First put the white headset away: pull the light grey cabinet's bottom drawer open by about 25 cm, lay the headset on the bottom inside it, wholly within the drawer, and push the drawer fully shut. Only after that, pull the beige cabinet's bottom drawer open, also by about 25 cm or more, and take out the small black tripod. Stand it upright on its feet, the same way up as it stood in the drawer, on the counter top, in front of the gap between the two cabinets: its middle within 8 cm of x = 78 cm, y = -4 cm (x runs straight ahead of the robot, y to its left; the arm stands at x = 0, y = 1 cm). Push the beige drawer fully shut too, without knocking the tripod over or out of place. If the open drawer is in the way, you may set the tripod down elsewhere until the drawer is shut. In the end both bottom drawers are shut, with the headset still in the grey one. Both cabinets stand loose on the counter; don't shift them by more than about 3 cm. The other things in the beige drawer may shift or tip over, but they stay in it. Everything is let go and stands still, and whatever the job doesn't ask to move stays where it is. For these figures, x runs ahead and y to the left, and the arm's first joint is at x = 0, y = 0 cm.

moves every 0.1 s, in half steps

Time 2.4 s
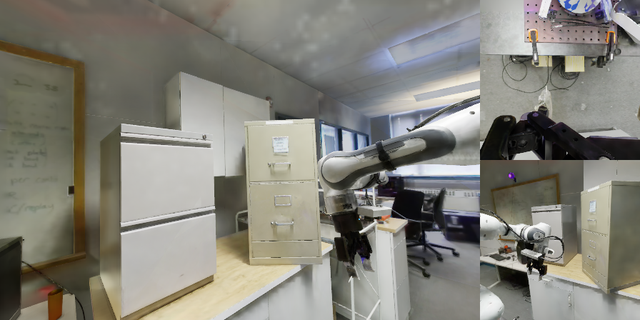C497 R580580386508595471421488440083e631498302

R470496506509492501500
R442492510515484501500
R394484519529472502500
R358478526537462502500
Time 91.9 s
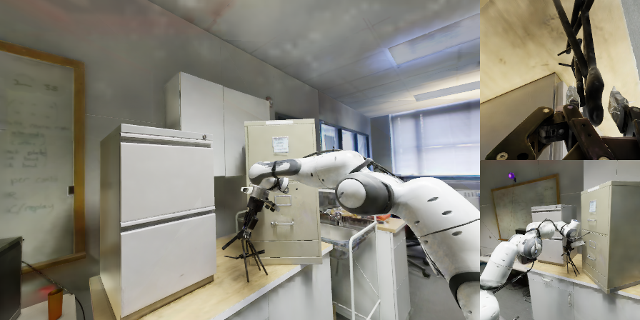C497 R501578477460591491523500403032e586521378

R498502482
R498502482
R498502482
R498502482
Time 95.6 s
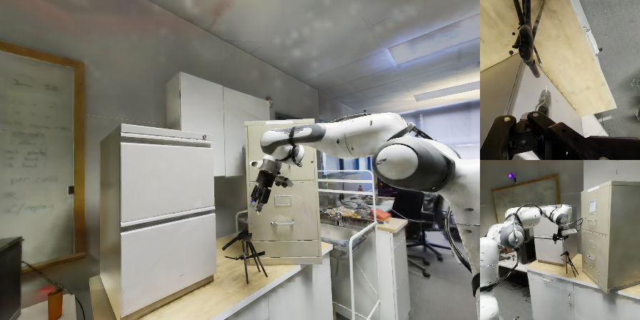C497 R511548453459591490523500403082e597502357

R499504503
R499502503
R497502503
hold
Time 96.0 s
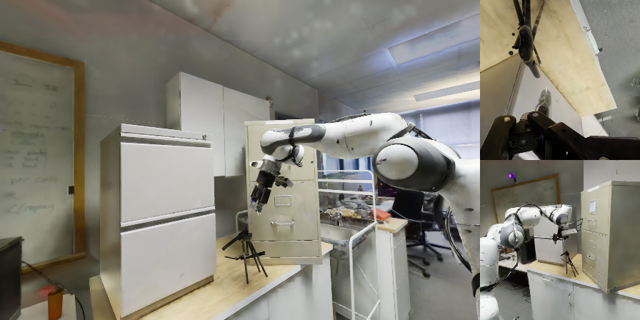C497 R511548454459591490523500403082e597502357

hold
hold
hold
hold
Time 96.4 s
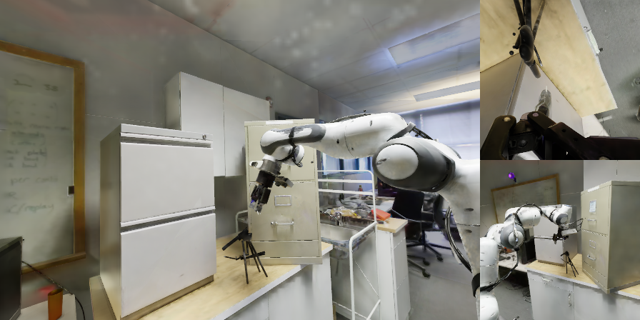C497 R510548454459591490523500403082e597502357

hold
hold
hold
hold
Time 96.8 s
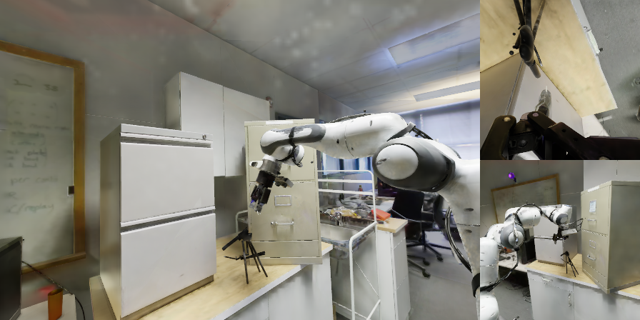C497 R510548454459591490523500403082e597502357

done
